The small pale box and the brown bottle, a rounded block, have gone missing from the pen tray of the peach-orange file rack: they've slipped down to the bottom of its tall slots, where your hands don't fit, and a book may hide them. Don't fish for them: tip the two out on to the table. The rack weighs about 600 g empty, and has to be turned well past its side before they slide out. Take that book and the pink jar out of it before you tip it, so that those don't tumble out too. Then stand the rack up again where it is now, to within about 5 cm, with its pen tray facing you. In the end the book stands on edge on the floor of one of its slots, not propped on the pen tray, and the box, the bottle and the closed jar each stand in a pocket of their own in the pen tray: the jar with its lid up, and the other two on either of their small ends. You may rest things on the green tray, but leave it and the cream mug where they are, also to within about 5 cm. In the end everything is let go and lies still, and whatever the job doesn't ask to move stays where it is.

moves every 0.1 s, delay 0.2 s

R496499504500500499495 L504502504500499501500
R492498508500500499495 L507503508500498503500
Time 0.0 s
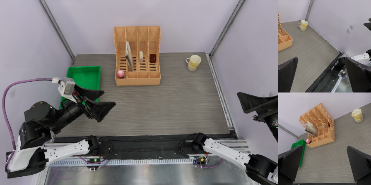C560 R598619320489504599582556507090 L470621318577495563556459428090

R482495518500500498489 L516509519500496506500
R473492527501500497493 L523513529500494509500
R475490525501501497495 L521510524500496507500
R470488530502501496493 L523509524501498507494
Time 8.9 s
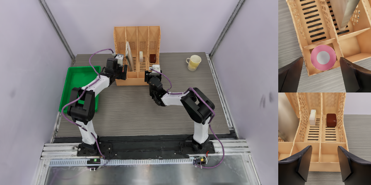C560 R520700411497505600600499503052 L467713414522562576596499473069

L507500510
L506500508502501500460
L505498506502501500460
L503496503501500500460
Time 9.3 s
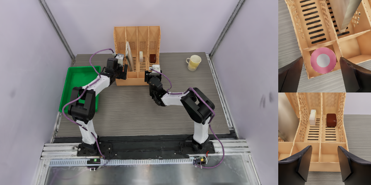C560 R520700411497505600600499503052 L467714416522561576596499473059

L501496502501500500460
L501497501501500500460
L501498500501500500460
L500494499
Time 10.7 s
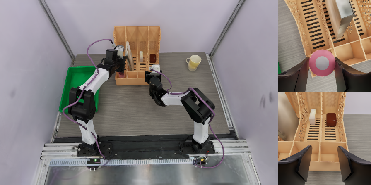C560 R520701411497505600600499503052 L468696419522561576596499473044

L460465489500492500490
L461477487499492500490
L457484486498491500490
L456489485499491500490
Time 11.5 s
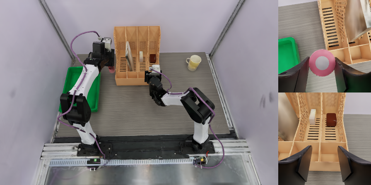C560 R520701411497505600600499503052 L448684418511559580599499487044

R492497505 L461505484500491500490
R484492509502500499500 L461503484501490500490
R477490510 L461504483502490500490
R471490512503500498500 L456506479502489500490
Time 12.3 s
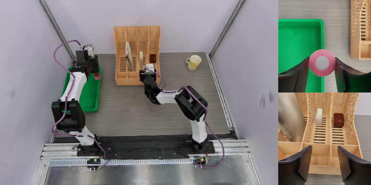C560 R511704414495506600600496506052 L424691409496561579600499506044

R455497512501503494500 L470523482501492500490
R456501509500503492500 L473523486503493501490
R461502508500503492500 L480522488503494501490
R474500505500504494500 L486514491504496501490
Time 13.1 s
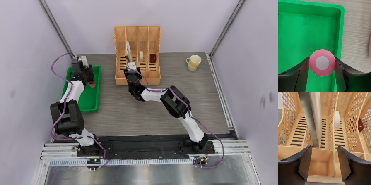C560 R487706420496506600599487505052 L414706404489561578599498515044

R488497500501502497500 L492513495
R492496500501503498500 L493513495
R494495500501503498500 L494513495
R494493501501503499500 L495516494
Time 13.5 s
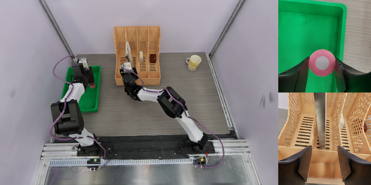C560 R483707420496506600599484505052 L414708403488559580599499516044

R493492500 L495519493
R493493499 L495520494
R495493499 L495520494
R496494500 L495519493497498500490
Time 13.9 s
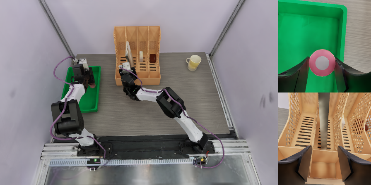C560 R481707421497506600599484504052 L414710404488558580599499516044

R498493500 L495515493
R498493500 L495513493
R498492500 L495512492
R498492500 L495512492
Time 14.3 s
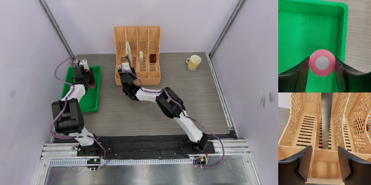C560 R481707421497506600599483504052 L414712404488558580599499516044

R498493500 L495513492498498500490
R499496499 L496511492
L497507495
L498501499
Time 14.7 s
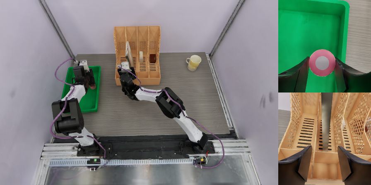C560 R480705421498505600599484502052 L413714402488560579599499517044

L499498501
L500498501
hold
hold
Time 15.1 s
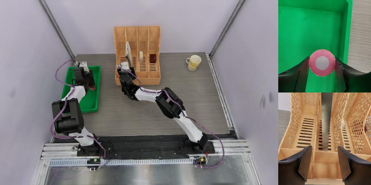C560 R480705421499505600599483502052 L413715402487560579599499517044

hold
R500499504
R500498508
R499496518500499500492
R499495526500499499492
R500496537500499499492
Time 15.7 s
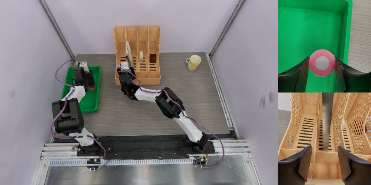C560 R479705421499505600599483502051 L413715402487560579599499517044

R503498545
R504502545
R503505540498498498500
R501507528497497497500
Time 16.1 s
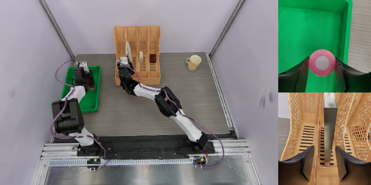C560 R479703433501503600599485500043 L413715402487560579599499517044

R498506518497496497500
R498504509498496498500
R498502505499497499500
R499500504
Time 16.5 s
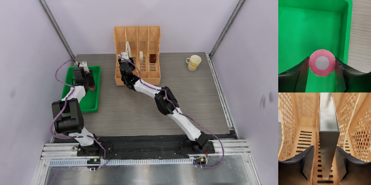C560 R479704440500505600599483500043 L413715402487560579599499517044

R500499504
R500499504500498500460
R501498504500498500460
R501498504500499500470
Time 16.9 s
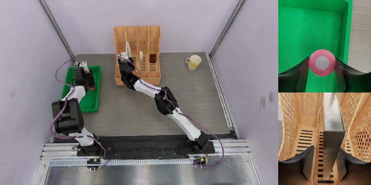C560 R479705440500505600598483501031 L413715402487560579599499517044

R498498502500498500490
R498498501500498501491
R498498501500498501491
R498499501
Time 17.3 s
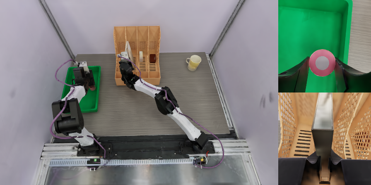C560 R480705441500505600598482501010 L413715402487560579599499517044

R500494501500498503491
R502490500500499504492
R505479499500499507492
R508469497500499509492
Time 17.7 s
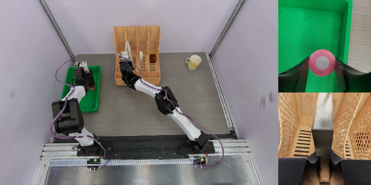C560 R480705441499505600598482502009 L413715402487560579599499517044

R511455495500499511492 L500500500500500500528
R512441494501499513492 L500500500500500500528
R510438492502501512492 L500500500500500500527
R509426490504502513492
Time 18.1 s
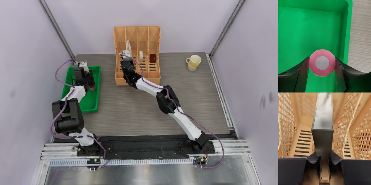C560 R482704442496509599599485505009 L413715402487560579599499517067

R507428491506503512492
R507430493508504512492
R508416493510504513492
R508417494511504513492
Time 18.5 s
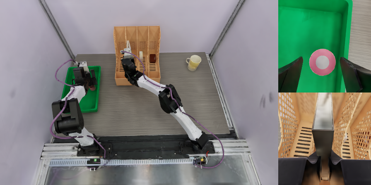C560 R482703441494515599599486508009 L413715402487560579599499517070

R508418494511504513492
R508419494512504514492
R507422495512505514492
R507424496513505514492
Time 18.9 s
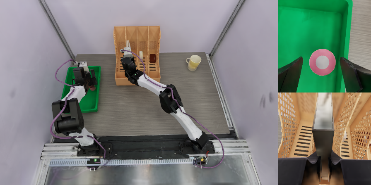C560 R482701440493517598599486509009 L413715402487560579599499517070

R507426496513505513492
R507429496512505513492
R508428496511505512492
R507429491509504510492 L500496497
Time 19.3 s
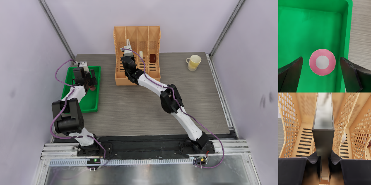C560 R483694440494514599599489508009 L413715402487560579599499517070

R505438486506502507492 L501491494
R503458474 L504482490500500500491
R499476465 L506474485500501500491
R496494456496499496492 L514468486500501501478
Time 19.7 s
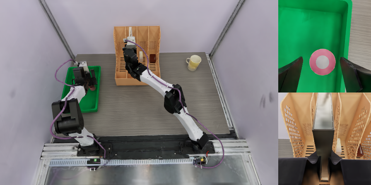C560 R486670438498502600600501502009 L413713402487559580599499517069

R495508452495499494492 L520464490500502501484
R495519464495499494492 L520472494500502501488
R502521473496500495492 L524473502501502501500
R510518481497500496492 L525475507501501501500
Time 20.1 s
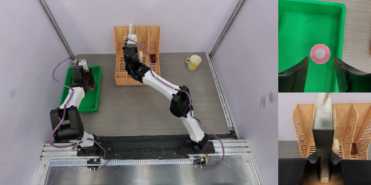C560 R486661423497502600600501503009 L417702399488556582599501514047

R513518483497500496492 L527476510501500501500
R520512489497501497492 L531477517503501501500
R523507494 L530484521503500501500
R527508498 L531491525503500501500
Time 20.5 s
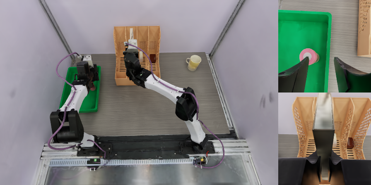C560 R490661417497504600600499503010 L426694402489552585599502511047

R522515502497500497491 L523498521
R526518509497499496491 L524499524502499501500
R528521514497498496491 L525496528504498500500
R532524517496497495491 L532492534506499500500
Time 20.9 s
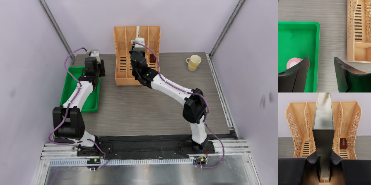C560 R499655416500502600600502500010 L435693407491551586600504508047

R525523515496497495491 L528494529506499500500
R525520514496497496491 L527496528506499499500
R525519511496495496491 L528498528506499499500
R530521511496495496491 L534498533507499499500
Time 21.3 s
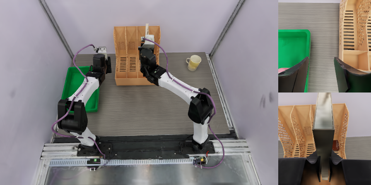C560 R512655421504502600600502496010 L444692414492548588600505507047

R523522510496495496491 L531499528506500499500
R528521511496496496491 L532501526506499499500
R528522510496496496491 L532501525506499498500
R531524508495495496491 L538499528508499498500
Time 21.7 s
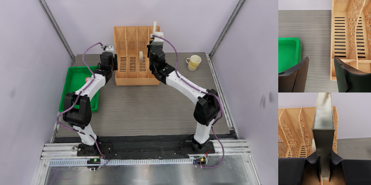C560 R523653423504502600600502496010 L454693421493544589600506505047

R524524507495495496491 L533500523506500498500
R527523506496495496491 L535503521506499498500
R527524504496495496491 L535504520506499498500
R532528503495494496491 L541504522507499497500
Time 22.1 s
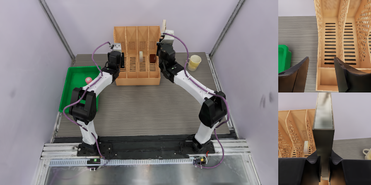C560 R536652425505502600600502494010 L464695427495540591600505503047

R525526504495495496491 L535505518506499497500
R527524503496495497491 L535507516505499497500
R526524500496495497491 L534507515506499497500
R530528498495495496491 L539506517507499497500
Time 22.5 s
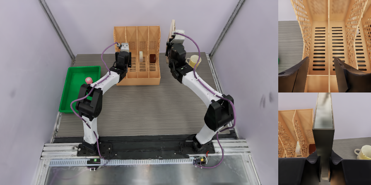C560 R549652425507503600600502493010 L475697431497536593600505502047

R523527500495495496491 L533507514505499497500
R526526499496495497491 L531510514504499497500
R526528496496495497491 L526510515504499497500
R530531493495494496491 L527510518505499497500
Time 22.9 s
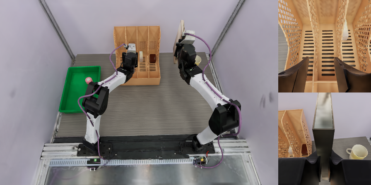C560 R560652422507502600600502493010 L486700434498533594600504500047

R524529496495495497491 L521510515504499497500
R524526495496495497491 L520513515503499497500
R522528492496494497491 L518514516503499497500
R527533489495494497491 L516514520503499497500
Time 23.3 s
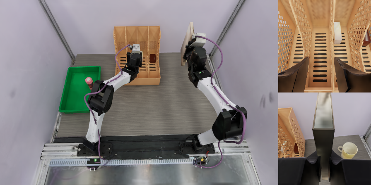C560 R572652419509503600600503491010 L492703438499530595600503500047

R522532493495495497491 L513513517502499498500
R522530491496496497491 L510516517
R520531489496495497491 L507516519
R524535484496494497491 L506517523
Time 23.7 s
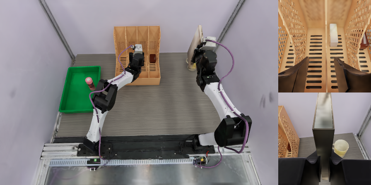C560 R583654413510503599599503490010 L495706443499528596600502501047

R520532489496494497491 L503517519
R521530488496495497491 L503520519
R517530488497494497491 L500520520
R515533487496494497491 L498518523
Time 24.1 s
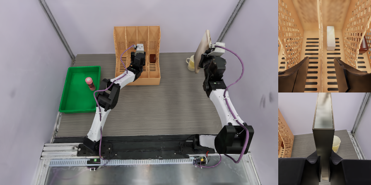C560 R593656406511503599599503489010 L497710447499527596600501501047

R511532491496494497491 L496518519
R509530495496494497491 L495520515
R505530498496494497491 L497519512
R504531498495494497491 L498518511
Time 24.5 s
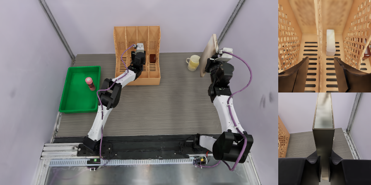C560 R599658400511502599599503489010 L497712453498525597600500502047

R504530499495495498491 L498518510
R503528500495495498491 L497518509497501501500
R501529502495495498491 L497517507497501501500
R501530502495495498491 L497517507497501501500
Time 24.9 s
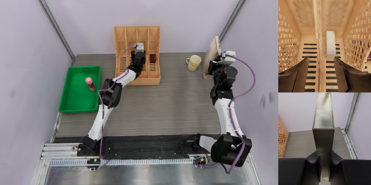C560 R601659397510501600599502490010 L497713455498525597600499502047

R501531502494495498491 L497517507497500501500
R503531502495496498491 L497516508497500501500
R502529503495496498491 L497517507497500501500
R500528505495496498491 L496517505497500502500
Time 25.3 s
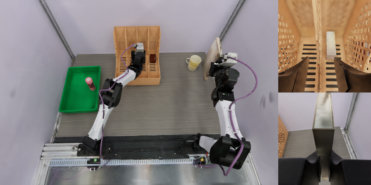C560 R603660395509501600600502491010 L498714456499524597600499502047

R498527507495496498491 L496515504497500502500
R497527508495496498491 L496514503497500502500
R498527508495496499491 L496513503497500501500
R498527508495496499491 L496514503497500501500
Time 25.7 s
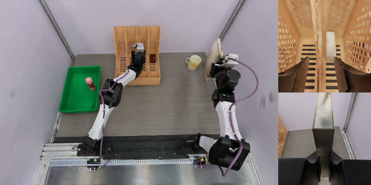C560 R603660394509501600600502491010 L498714457499525597600499502047

R498525508495496499491 L496513502497500501500
R500520507495498499491 L497510501
R500512505497499499491 L499505500
R501503502
